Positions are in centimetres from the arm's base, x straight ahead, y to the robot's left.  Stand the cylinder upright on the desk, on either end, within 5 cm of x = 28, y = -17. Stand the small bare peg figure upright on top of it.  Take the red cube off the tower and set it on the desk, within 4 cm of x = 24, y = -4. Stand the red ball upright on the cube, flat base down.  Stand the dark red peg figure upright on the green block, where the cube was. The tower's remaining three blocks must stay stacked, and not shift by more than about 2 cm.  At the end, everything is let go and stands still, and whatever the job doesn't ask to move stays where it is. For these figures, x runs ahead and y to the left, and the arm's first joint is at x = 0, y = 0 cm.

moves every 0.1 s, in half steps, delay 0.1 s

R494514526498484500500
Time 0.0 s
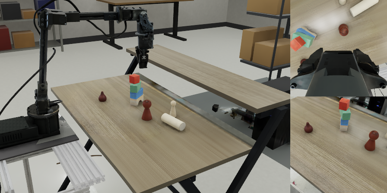C523 R498577493501600503486497599051

R491534549496468502500
R482546583496450502500
R474556604496438502500
R477554618496434498500
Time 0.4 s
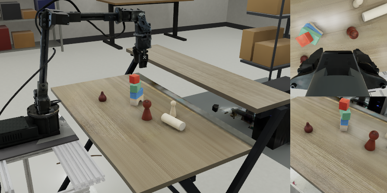C523 R495581506502600503459498591051

R485546619499438494500
R478560586494454503500
R471576553491468509500
R482556522491482507500
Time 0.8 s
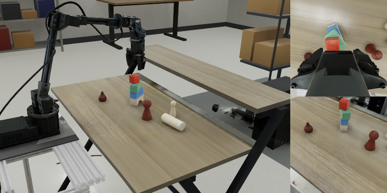C523 R491589521502600503433499574051

R493528505496494504500
R500514500
R500512498
R502510500
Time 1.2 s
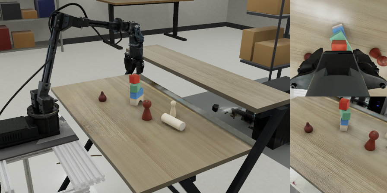C523 R489593523500600501430500571051

R502510500
R502508500
R500506500
R500504500
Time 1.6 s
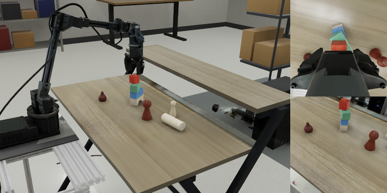C523 R490593523500600501429500571051

hold
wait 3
R500516500500496500500
R502532502
R500534500
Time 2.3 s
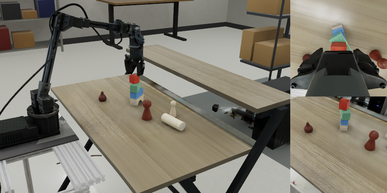C523 R490596524501600501428500570051

R498530498498498502500
R498520498
R498514500
R500506500500500500460
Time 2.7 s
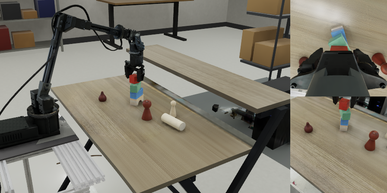C523 R490601524500600500428500569051

R500502500500500500460
R500502500500500500464
R498502500500500500473
R498500500500500500473
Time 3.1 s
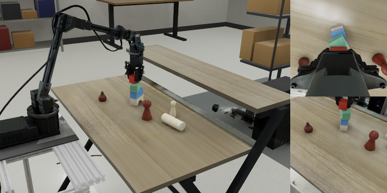C523 R490601524500600500428500569028

R500500500500500500473
R506456503505500494490
R510412505511502489490
R506414503509502491490
R504422502507500493490
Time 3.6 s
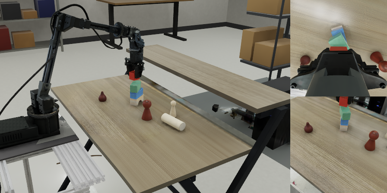C523 R490595524502600502428500569028

R494486495495500506490
R489536491489500513490
R491530493491500509490
R494514497495500506490
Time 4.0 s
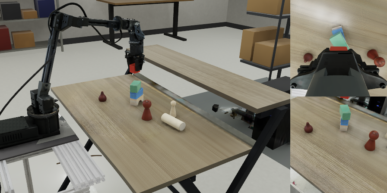C523 R490593523500600500428500569028

hold
hold
hold
hold
R499486466505514494490
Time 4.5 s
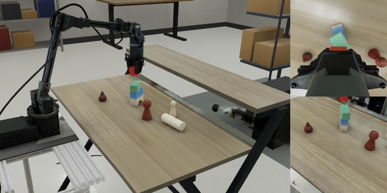C523 R490593523500600499428500569028

R500474434509528489490
R487488402509538489490
R475504383507546493490
R465528378504546496490
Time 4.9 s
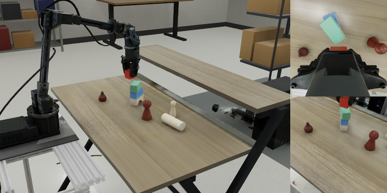C523 R484595508501600501441500581028

R467540384506542497490
R469576399502538502490
R472608411497536508490
R481600442497526508490
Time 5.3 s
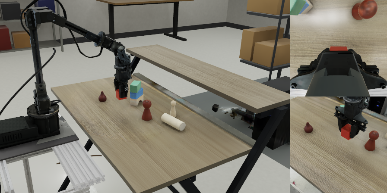C523 R478610489502600501459500591028

R491582467500518504490
R495552493500506502490
R491530507500498504490
R497518510
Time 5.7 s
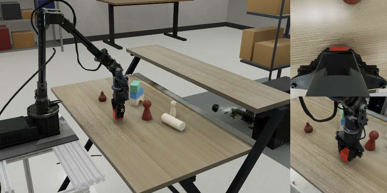C523 R477622486500600500463500593028

R500518502
R498512502
R500506502
hold
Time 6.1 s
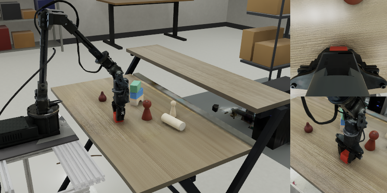C523 R477623486500600500463500593028

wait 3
R500502502500504500524
R500502502500502500524
R498502502500500500519
hold
hold
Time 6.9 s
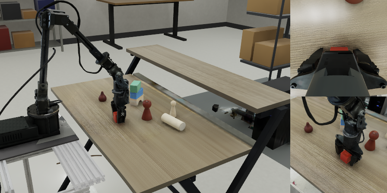C523 R477624486500600500464500593050

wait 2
R516458502503500492500
R530418505504496484500
R524406504503498486500
R518408502503498490500
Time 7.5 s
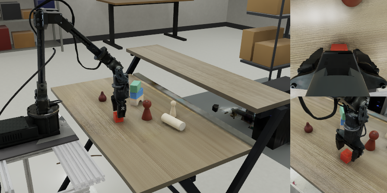C523 R478617487502600501464500593050

R543428496500506500500
R575446493499514506500
R599468497500516504500
R606490500498514504500
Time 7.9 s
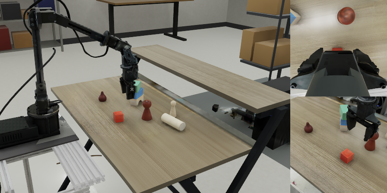C523 R490601488503600501467500595050

R586510500498510504500
R560526498500508504500
R518528504497500508500
R487526511497494510500
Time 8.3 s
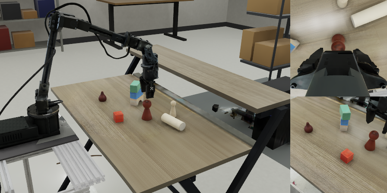C523 R503604490501600500471500596050

R483514506497496508500
R494504499
R496502500
R496502500
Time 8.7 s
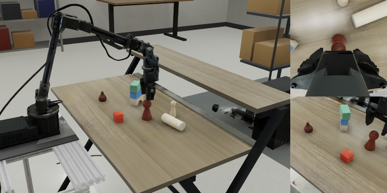C523 R502604490500600500471500596050

hold
hold
hold
hold
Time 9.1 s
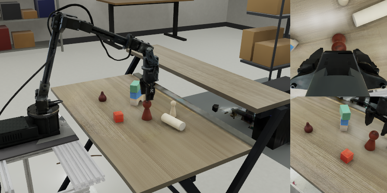C523 R502605490500600500470500596050

R502518500500498498500
R506536503502496496500
R504542502
R502540500
R500528500
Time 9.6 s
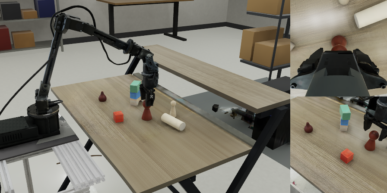C523 R502611490500600500470500595050

R500518502
R502508500500498498460
R504502500500498498460
R504500502502498498464
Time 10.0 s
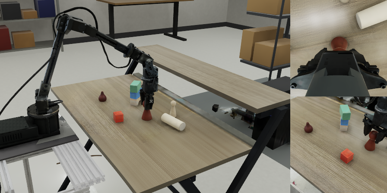C523 R501614490499600499470500595034

R504500500502498498471
R504500500500500498471
R504500502500498498471
R514458501501498490490
R526414500504498482490
R518414500503498486490
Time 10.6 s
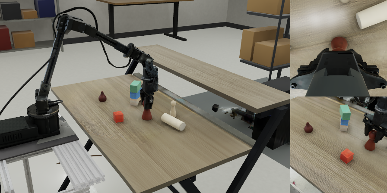C523 R502612490500600500470500595030

R508424499501498490490
R490484495498500504490
R479534492494500516490
R485530493495498512490
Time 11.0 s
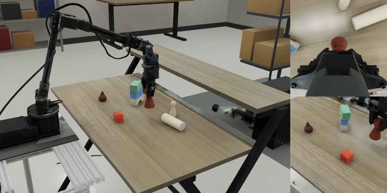C523 R503603491503600501470500595030

R492512495497500506490
hold
hold
hold
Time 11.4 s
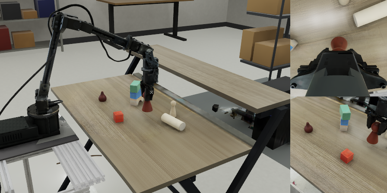C523 R502606490499600500470500595030

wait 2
R505446515505492492490
R509394529510486483490
R494388566509476485490
R471400596507466491490
R456450622502462502490
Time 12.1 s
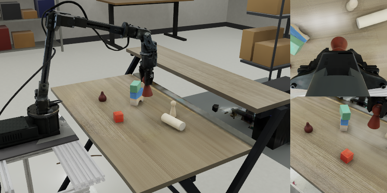C523 R500591497503600502460499592030

R453484638499464508490
R461502619500470504490
R465518595500476502490
R475528550500488504490
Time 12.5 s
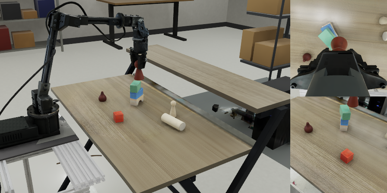C523 R492587520501600502438499578030

R484536517498496504490
R492532501
R498524500
R500514502
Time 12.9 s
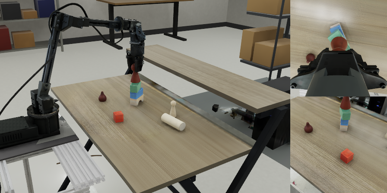C523 R490592522499600501436499577030

R500506502
hold
hold
hold
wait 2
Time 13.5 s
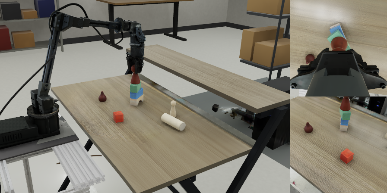C523 R490592522499600501436499577030

hold
R500500502502502502522
R500500502500502500522
R500500502500500500517
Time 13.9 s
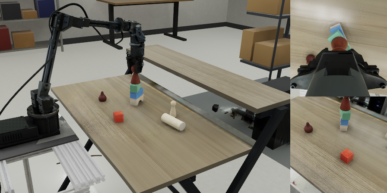C523 R490592523499600502437498578047

hold
hold
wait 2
R504452496503498492500
R507402495506494484500
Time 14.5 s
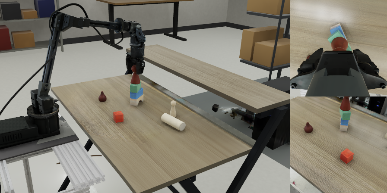C523 R490592523498600501437498578050

R496398498505494488500
R486408501505494490500
R441456508500480496500
R400496515498468500500
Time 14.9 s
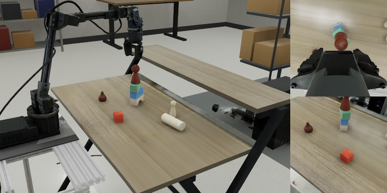C523 R487576523502600505434498575050

R377516522498462498500
R379524529500464496500
R399566525496470500500
R418612520492472503500
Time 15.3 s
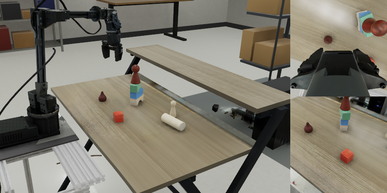C523 R467583528501600504420498559050

R447624509492482503500
R468620503494490501500
R482598496494494499500
R491578493494498501500
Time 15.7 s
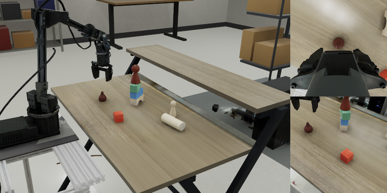C523 R457605530500600502414499550050

R496542496
R500514496
hold
hold
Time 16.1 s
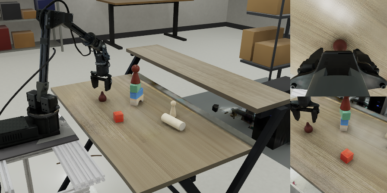C523 R456613530499600500413499550050

hold
R515522491500506498500
R526544484500510498500
R507554489498504500500
R488554501498494500500
R488538501496494502500
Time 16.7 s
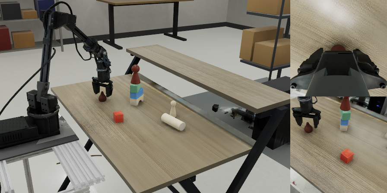C523 R458620530500600502414500551050

R494524495
R496512498498498500490
R498504498500498500490
R500502498500500500494
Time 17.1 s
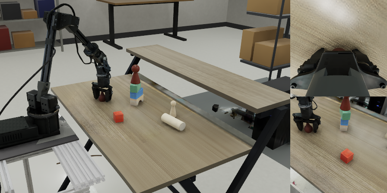C523 R457625530500600500414500551044

hold
hold
hold
R500500500498498500460
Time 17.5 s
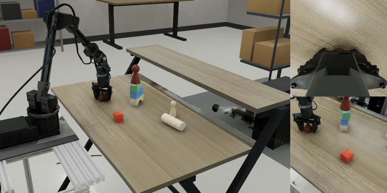C523 R457625530500600500414500551041

R500500500500498500460
R500500500500500500470
R500500500500500500470
R500500500500500500470
R507460513506500497490
R516420526513500491490
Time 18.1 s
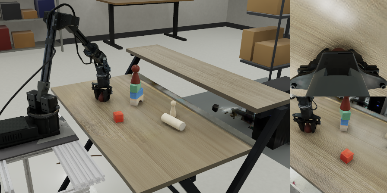C523 R457624529499600500414500551031

R512420517511500493490
R507428513511500495490
R493484489496500502490
R486526479487500507490
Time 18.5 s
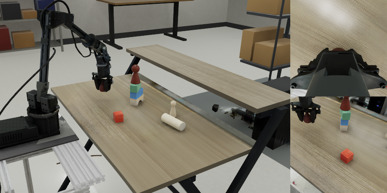C523 R458614531502600503414500550031

R488524483489500507490
R493512491494500503490
hold
hold
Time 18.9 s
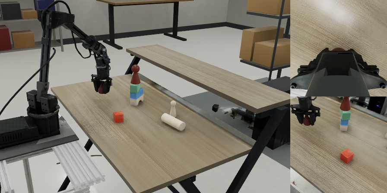C523 R457616530500600500413500550031

hold
R520482480506514497490
R542466460513528493490
R549464426511542495490
R560468399508552497490
R559476383504554498490
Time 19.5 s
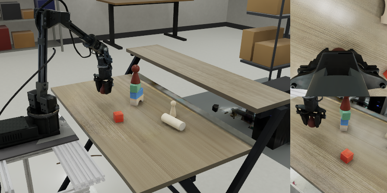C523 R461613520501600501422500563031

R560478375504558498490
R560482375504558498490
R558488375502558496490
R546512400500548500490
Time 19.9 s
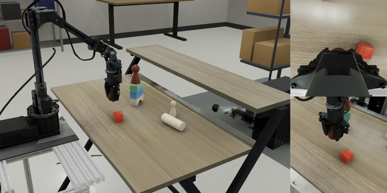C523 R472611497502600501449500586031

R531536425497536506490
R513532467500514504490
R498526498500500504490
R497518508
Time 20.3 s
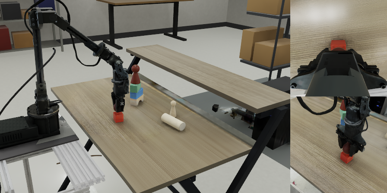C523 R477615486500600499465501594031

R498518504
R500512500
hold
hold
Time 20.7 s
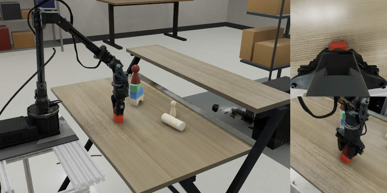C523 R477618486500600499465501594031

hold
R502500502502500498521
R502500500502500498521
R500500500500500500516
hold
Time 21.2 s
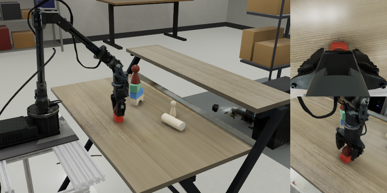C523 R477618486500600500465500594049

hold
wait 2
R512456503503502494500
R522414506505504486500
R518400506505504486500
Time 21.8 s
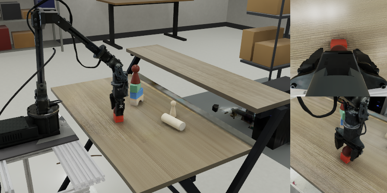C523 R477612486500600500465500594050

R512404503505502490500
R542452480508530505500
R578492459510558517500
R595512449510570523500
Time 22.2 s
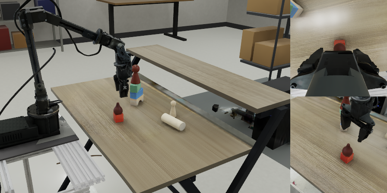C523 R482600486501600505474496596050

R597522449512572525500
R597522455512568523500
R595526455510566525500
R593528455507566527500
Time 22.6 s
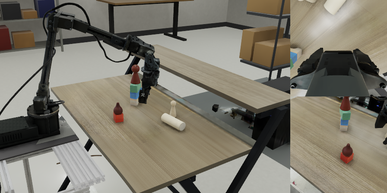C523 R502602479490598516522487597050

R593532457507564529500
R592538459507562531500
R590544458505562535500
R568552464503546528500
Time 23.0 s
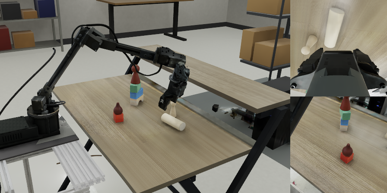C523 R521605473481594528565491576050

R549560471502532520500
R514548499500514518500
R492534523501498512500
R488514521501498508500
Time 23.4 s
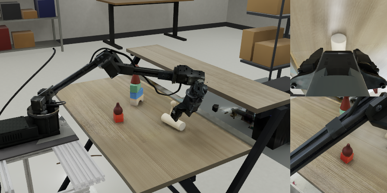C523 R529615470474591533578500562050

R495500510
R499498508
R499498506
R500496504
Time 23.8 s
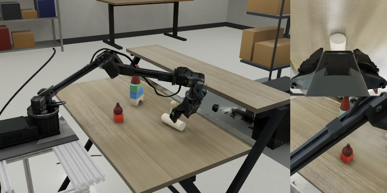C523 R529615470473590533578501563050

R500496504
R500498504
hold
hold
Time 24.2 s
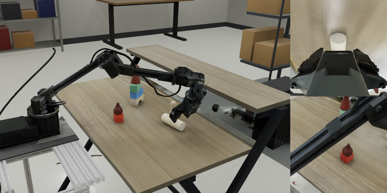C523 R529615471473590533578501562050

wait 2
R500518504500498498500
R499538508501496494500
R497538508
R495528508
